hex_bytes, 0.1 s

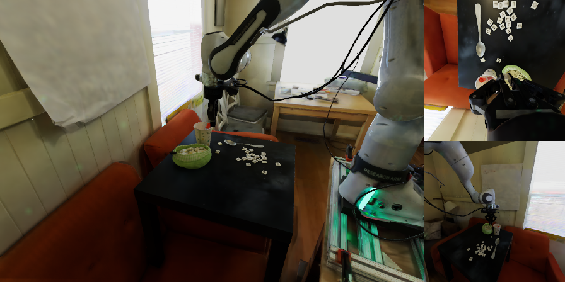R 8 364 838, 2 100 4, -15 5 -99, 17. Camera 518, 0 47 88, 100 0 0

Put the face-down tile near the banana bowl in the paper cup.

7BB7A08027FE7FF7B7FFE
